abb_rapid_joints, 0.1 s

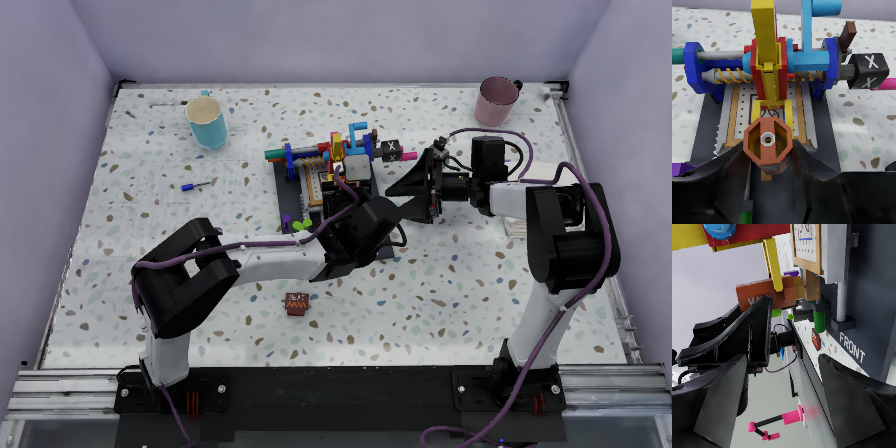R joints 4 108 54 11 -71 51, 341 -105 114, 17 96 -23, -9 -21 -97, 69. L joints -60 109 66 8 -63 -31, 352 -6 124, 96 13 -26, 13 -99 -1, 36. Camera -168 10 949, 48 0 -88, -1 -100 0
T_ROB_R: MoveAbsJ [4.2,108.2,53.9,11.0,-70.9,51.3], vmax, fine, tool0;
T_ROB_R: g_MoveTo 69.2;
T_ROB_L: MoveAbsJ [-59.8,108.6,66.1,8.1,-63.0,-31.1], vmax, fine, tool0;
T_ROB_L: g_MoveTo 36.4;

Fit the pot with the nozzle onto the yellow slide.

T_ROB_R: g_MoveTo 69.7;
T_ROB_L: MoveAbsJ [-59.5,109.1,66.3,9.7,-62.7,-29.6], vmax, fine, tool0;
T_ROB_L: g_MoveTo 0.0;
